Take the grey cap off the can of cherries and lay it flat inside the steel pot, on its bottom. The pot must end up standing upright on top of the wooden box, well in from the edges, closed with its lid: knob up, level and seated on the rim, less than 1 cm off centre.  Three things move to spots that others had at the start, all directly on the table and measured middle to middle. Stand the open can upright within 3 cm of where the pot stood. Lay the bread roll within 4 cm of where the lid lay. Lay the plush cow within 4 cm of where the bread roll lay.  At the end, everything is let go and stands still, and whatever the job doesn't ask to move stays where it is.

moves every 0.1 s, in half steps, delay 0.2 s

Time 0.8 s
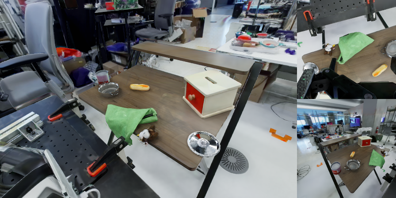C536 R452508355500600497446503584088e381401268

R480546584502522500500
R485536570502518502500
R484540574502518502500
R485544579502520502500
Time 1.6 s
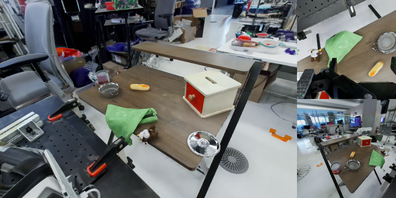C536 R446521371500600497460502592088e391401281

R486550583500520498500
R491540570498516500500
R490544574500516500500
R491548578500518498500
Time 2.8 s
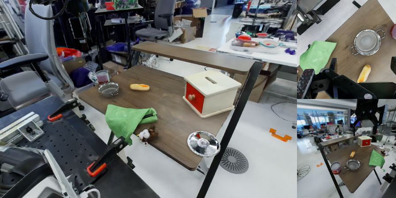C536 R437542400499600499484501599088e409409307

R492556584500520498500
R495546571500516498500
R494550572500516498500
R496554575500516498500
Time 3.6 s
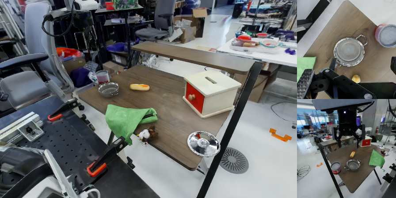C536 R431556418498600499500501600088e415421323

R495562581501518496500
R498552567501514496500
R498554565501514496500
R501550560499514496500
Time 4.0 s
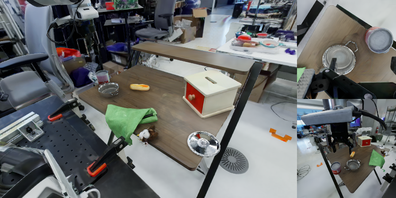C536 R428563427498600500508501600088e415429331

R502546556499512496500
R501542549499510496500
R503536542499508496500
R506526530499508496500
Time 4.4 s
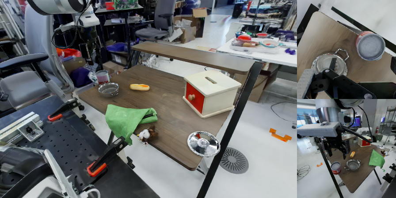C536 R427570434498600500513500599088e415436337

R507522524499506496500
R508520518499504496500
R509520516499504496500
R507520516497504495500
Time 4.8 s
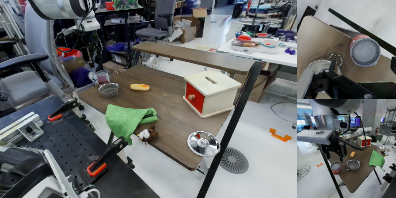C536 R426574438498600501516500599088e415441340

R507522516499504496500
R507520516499504496500
R507516514
R508510512
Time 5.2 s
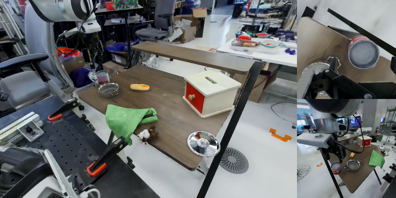C536 R426576439498600500517500599088e415443342

R508506510
R508504508
R509502506
R509504506
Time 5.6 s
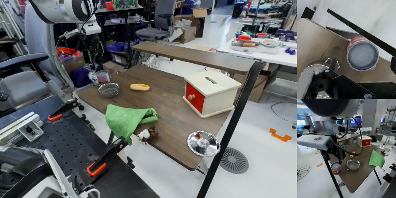C536 R425577440498600500518500598088e415444343

R507504504
R503504503
hold
hold
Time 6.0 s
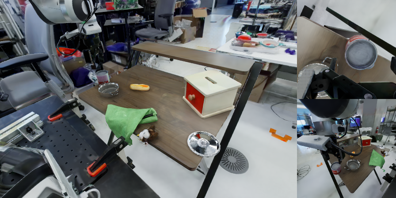C536 R426578441499600501518499598088e415445343

hold
R501498496
R501498496
R501498496
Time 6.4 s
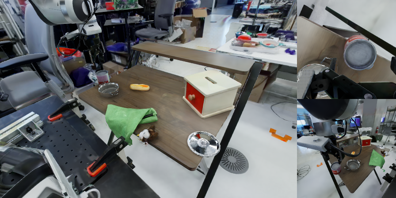C536 R427578441500600501518499598088e414445343

R499498496
hold
hold
R502514498
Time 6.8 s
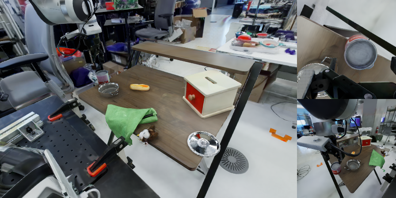C536 R427578441500600500518500598088e414445343

R504526501
R504536501
R505536503
R503534507
R502530511
R501526513
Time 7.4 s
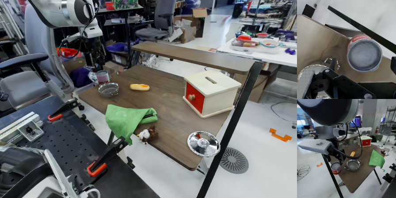C536 R427582440500600498519502598088e415447344

R501526515
R501526515
R501524515
R501518515
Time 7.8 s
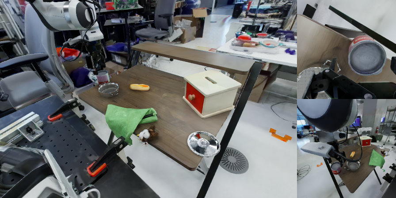C536 R427585439500600497519503598088e415450345

R501512515
R501508515
R501506515
R502506511
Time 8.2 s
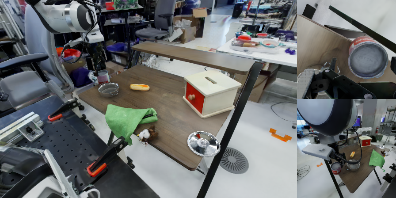C536 R427587439500600498519503598088e415451346

R501504506
R501502504
hold
hold
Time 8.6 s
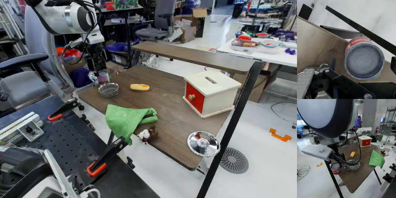C536 R427587441500600500519500598088e415452346

hold
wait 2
R498500498498500500460
R498500498498500500460
R498500498498500500460
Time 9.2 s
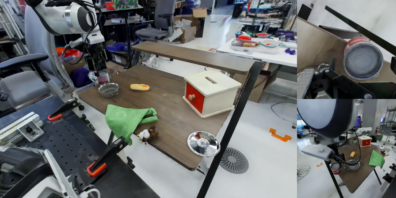C536 R427587441500600500519500598087e415452346

R500500498498500502460
R500500498498500502460
R501500496498500502460
R501500496498500502460
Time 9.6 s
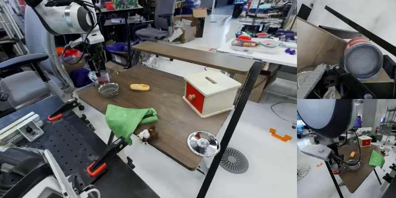C536 R427587441500600500519500598066e415452346

R499500496
hold
hold
hold
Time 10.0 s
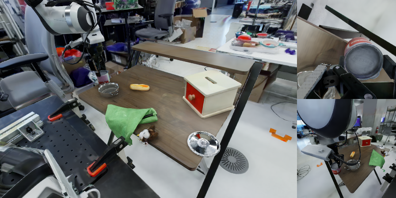C536 R427587441500600500518500598066e415452346

R509500496
R522500494
R532502493
R537502492
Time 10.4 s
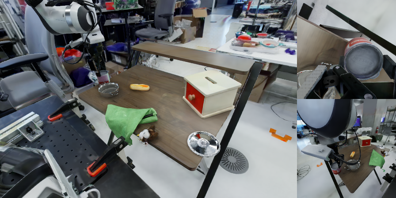C536 R428587441500600499518501598066e415452346

R539502492
R537502492
R534502493
R530502494
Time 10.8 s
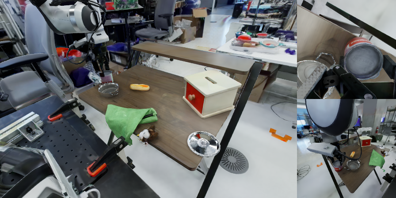C536 R433587440500600499518501598066e417452346

R519502496
R508502500
hold
hold
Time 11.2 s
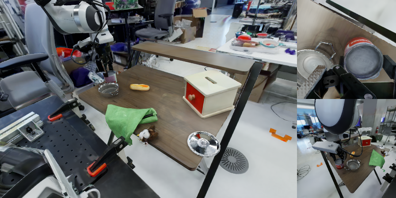C536 R438587439500600499518501598066e419452345

R497508503
R497514503
R497522505
R496528507
R496528509506500501490
R496526509508500500490
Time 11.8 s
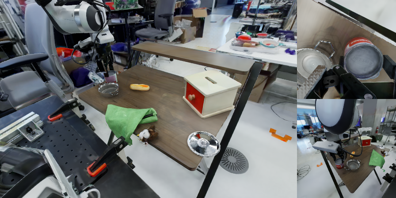C536 R439587439500600499518501598066e419452345

R496524509513500499490
R495522511519500498490
R496520509523500497490
R495518503525500497490
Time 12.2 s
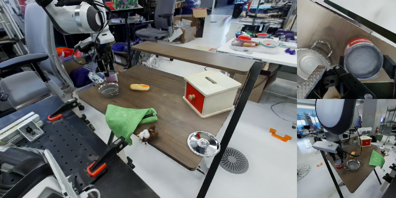C536 R439587440501600501518499598066e420453345

R495518495526502495490
R494516489528502496490
R493514484528502496490
R492514480526502495490
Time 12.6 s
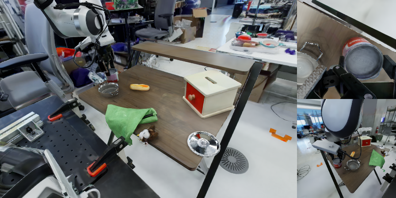C536 R440587444502599512518488598066e420452345

R491516476519502498490
R491518476513502499490
R491502476506502499490
R491488476
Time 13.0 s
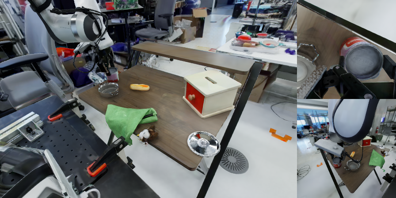C536 R440586445504597523517477596066e420450344

R491474476498502500490
R493462478494502501490
R493450478481502504490
R492440480468502505490
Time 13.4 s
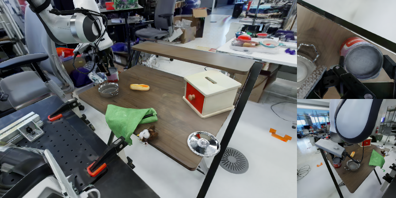C536 R440586444504597524517476596066e419449343

R492446490474502505490
R492456498487502505490
R490476498495502503490
R489490494
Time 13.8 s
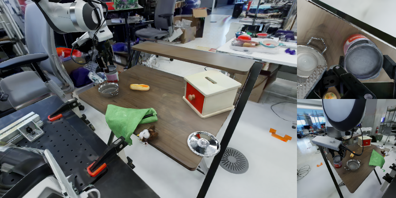C536 R440581442503599511517489598066e419447342

R489492494
R491492496
R491492496
R493492496
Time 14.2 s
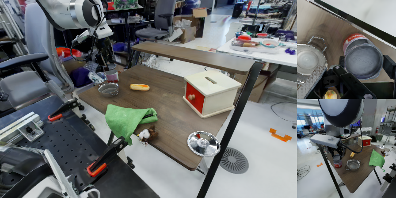C536 R440580442503600509518490598066e419446342

R495492495
R497492493
R499494494
R500496492
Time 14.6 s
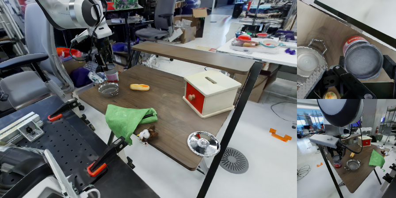C536 R439579443502600510518490598066e418446342

R501498494
R501500496
hold
hold
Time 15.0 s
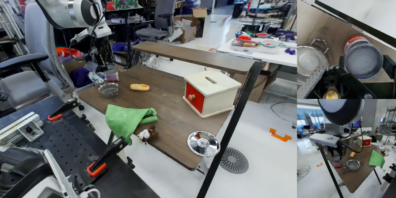C536 R439579442502600509518490598066e418445342

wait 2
R501498486500504502490
R503496468498506502490
R507492440495510503490
R508486418493514503490
R508486428496514501490
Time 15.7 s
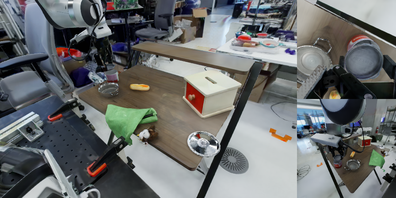C536 R439579439501600508520492598066e419444341

R507486422494514501490
R507490422496516499490
R507496422496516499490
R508496442498512498490
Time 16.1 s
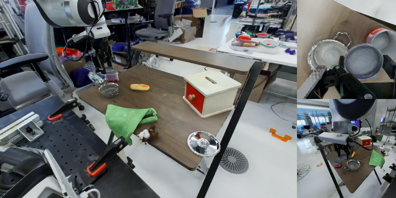C536 R440578428500600503525497597066e419438337

R510504455500510498490
R510510465500510498490
R510514472500510498490
R511516476503508497490
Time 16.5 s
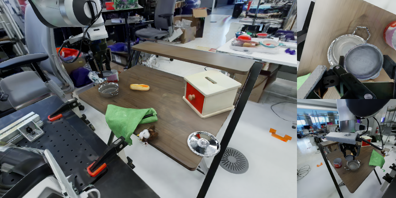C536 R440578418499600500530501595066e419434334

R510512484503508497490
R510508492503506497490
R511508498505506497490
R512510503505504497490
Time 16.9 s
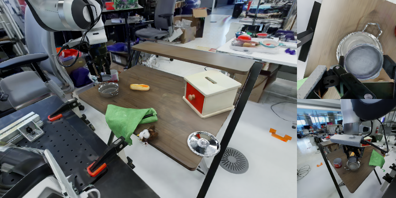C536 R440581413498600498533503594066e419433333

R511514505505504497490
R511518505505504497490
R510516508505504497490
R510514510505504497490
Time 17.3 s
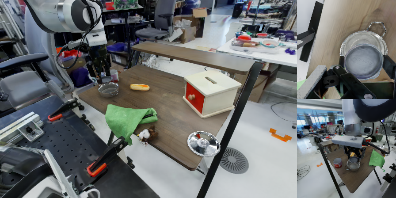C536 R440582411498600497534503594066e419433333

R511512515505504495490
R511512517505502495490
R511512517505502495490
R508512512
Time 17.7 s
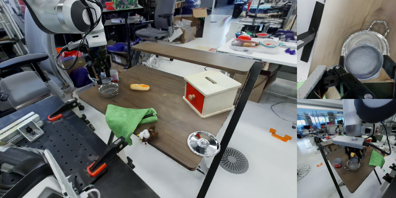C536 R440582411498600498534503594066e419433333

R504510509
R502506509
R503502507
R505498507
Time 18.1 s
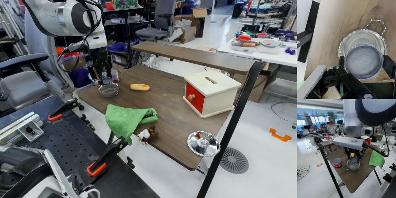C536 R441584411499600499535501594066e419434334

R505498505
R505500503
hold
hold
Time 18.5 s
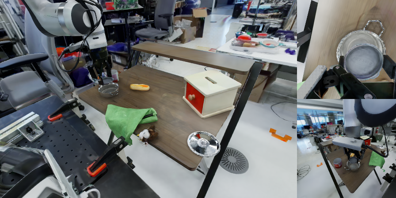C536 R441584412500600500535500594066e419435335

hold
hold
hold
hold
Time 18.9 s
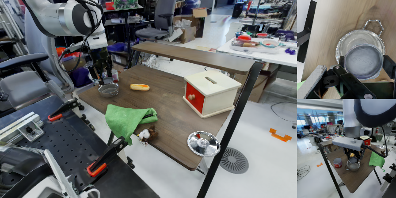C536 R441584413500600500535500594066e419435335

hold
R500514498
R500526498
R502536498
R502532500
R503528505
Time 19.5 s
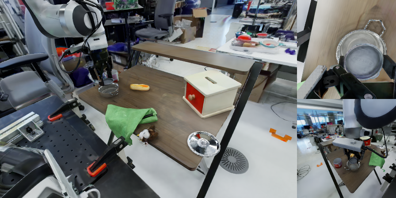C536 R441586412500600499535501594066e419436335

R503524507
R502522509
R500518508
R500518508
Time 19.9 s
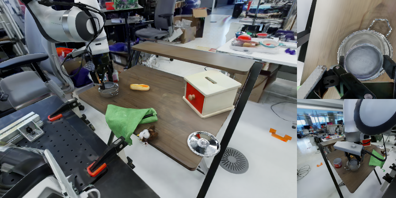C536 R442590411500600498535502594066e420439337

R500520508
R500520508
R500516508
R500510508
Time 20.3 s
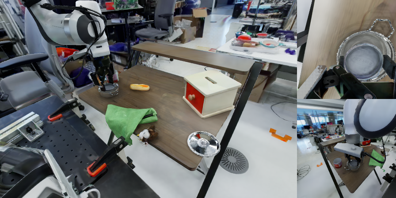C536 R442592411499600498535502594066e421440338

R500504508504500499514
R500502508504500499506
R499500504502500500506
R500502502
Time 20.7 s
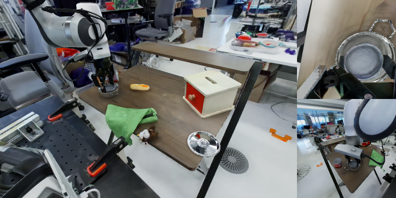C536 R442594412500600498535502594068e421442339

hold
hold
hold
hold
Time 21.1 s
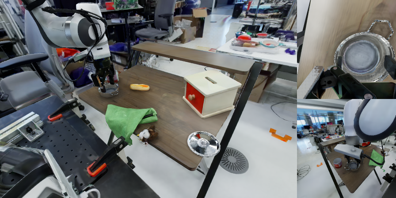C536 R442594412500600499535501594071e421442339

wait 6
R498480500500500500460
R498462500500500500460
R489452475500500500460
R482446453500500500469
R476448440498500502479
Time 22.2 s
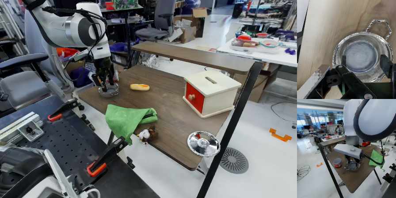C536 R442593413500600500535500594054e421441338

R473468435498500502489
R476486440
R479500446
R484506453
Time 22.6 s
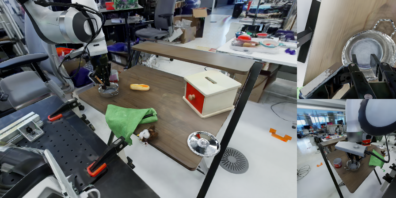C536 R440589409500600499535501594028e419437336

R486504462
R489502473
R491506477
R491512477
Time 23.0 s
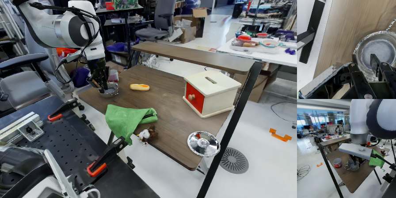C536 R439591404500600499535501594028e419436336

R491518477
R491520477
R491520477
R491520477
R491520477
R491520477
R491520477
R491520477
R491520477
R491520477
R491520477
R491520477
R491520477
R491520477
R491520477
R491520477500500500472
R491520477500500500472
